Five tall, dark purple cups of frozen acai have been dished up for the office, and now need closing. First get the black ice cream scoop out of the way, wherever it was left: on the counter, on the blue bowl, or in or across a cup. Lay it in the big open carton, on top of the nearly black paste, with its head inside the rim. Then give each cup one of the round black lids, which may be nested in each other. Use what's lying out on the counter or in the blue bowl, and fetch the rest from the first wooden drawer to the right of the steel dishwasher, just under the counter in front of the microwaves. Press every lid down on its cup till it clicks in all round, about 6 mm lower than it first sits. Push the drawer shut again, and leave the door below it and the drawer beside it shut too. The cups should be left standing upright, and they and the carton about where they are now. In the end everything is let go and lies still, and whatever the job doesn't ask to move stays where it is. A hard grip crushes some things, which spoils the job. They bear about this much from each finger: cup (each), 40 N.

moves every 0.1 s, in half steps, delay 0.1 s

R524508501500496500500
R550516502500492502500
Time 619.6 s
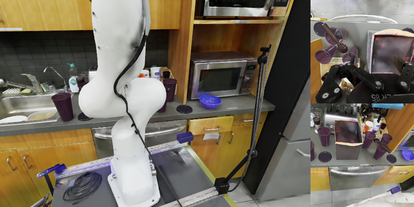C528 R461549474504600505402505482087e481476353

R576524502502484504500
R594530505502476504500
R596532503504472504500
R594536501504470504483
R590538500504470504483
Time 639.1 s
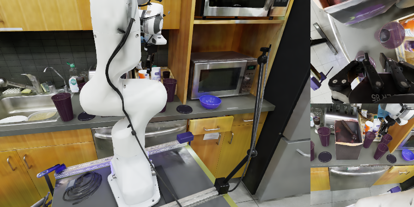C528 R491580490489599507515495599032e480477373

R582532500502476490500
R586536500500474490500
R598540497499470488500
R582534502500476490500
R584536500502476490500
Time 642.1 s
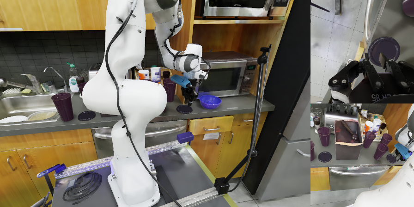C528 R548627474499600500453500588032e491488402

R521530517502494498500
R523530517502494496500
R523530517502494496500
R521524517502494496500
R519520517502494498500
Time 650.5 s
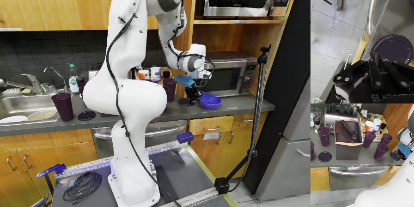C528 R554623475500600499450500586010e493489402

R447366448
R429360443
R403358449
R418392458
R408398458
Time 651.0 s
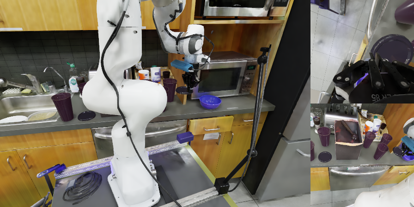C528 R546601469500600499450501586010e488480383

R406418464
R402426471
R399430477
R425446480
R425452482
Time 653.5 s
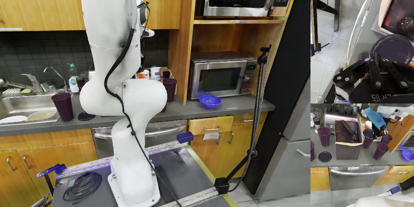C528 R474572470500600500449500586010e478476354

R422472510
R410472512
R426476512
R425476514
R423476516
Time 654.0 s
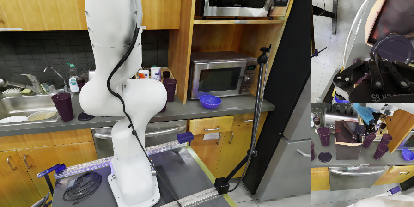C528 R459569472500600501449499586010e476476356

R411474516498506500490
R429476513
R425476516
R421476518
R411476518
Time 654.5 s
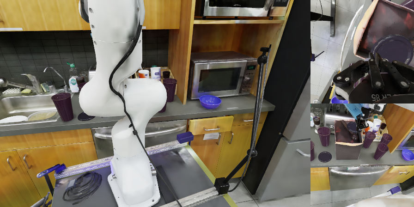C528 R445568475500600501449499586010e474476361

R427478516
R425480516
R421482518
R411482520
R427482518
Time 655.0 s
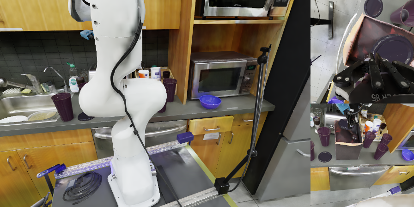C528 R431567478500600501449499586010e472476367

R423484520
R421486522
R411486524
R429486519
R429492523
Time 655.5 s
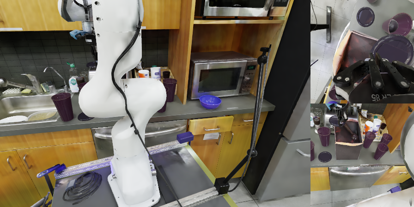C528 R416567481498600500449499586010e469477375

R427496528502504496490
R419500532502504496490
R435498529502504494490
R438510533504504494490
R440522539504504494490
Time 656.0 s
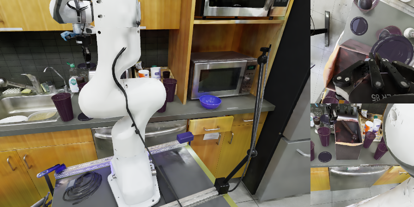C528 R402570484497600499449500586010e465480384

R432532541504504494490
R444522539506504496490
R456536540506504496490
R468542540508504496490
R476546537508504496490
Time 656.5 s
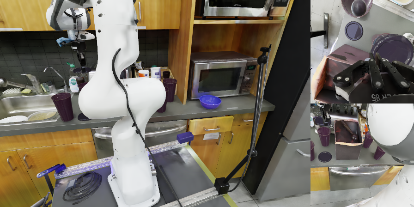C528 R392579488498600497450502586010e460484393

R480542535508504496490
R483526529508504496490
R487518525508504496490
R491510522508504496490
R495506520508502496490
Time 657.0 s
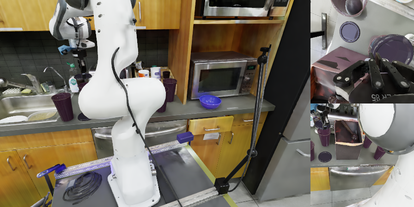C528 R390589491498600496450502587010e458488399

R497504518510502496490
R497502518510502496490
R499502516510502496490
R501504516508502496490
R501504514508504496490
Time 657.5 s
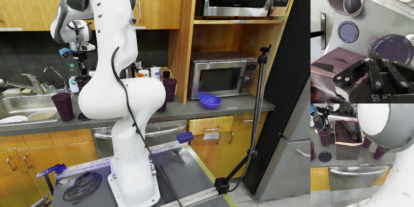C528 R390593492498600496450502586010e457489401

R503498514510504496490
R503492514510502496490
R503488512510502496490
R502486510510502496490
R504486510510502496490
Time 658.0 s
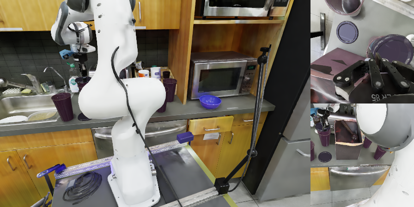C528 R389595492498600496450502587010e457489402

R504486510508502496490
R504486506508502496490
R502486502506502498490
R502488500
R504490498
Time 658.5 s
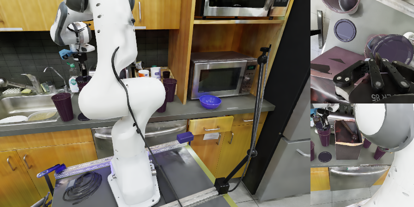C528 R389594494500600500451500587010e457489402

R506496498
R506502496
R504504496
R502504496
hold
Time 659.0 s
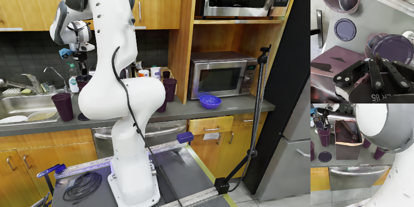C528 R390593493500600501451499587010e457489401

hold
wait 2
R504510494
R507520488
R509526484
R511526483
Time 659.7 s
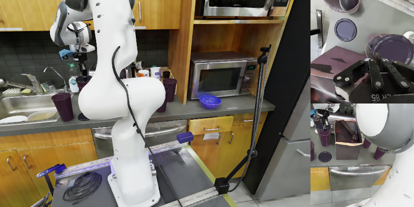C528 R390594492500600501451499587010e457488400

R509518488
R508514492
R506512494
R506514496
R506518496
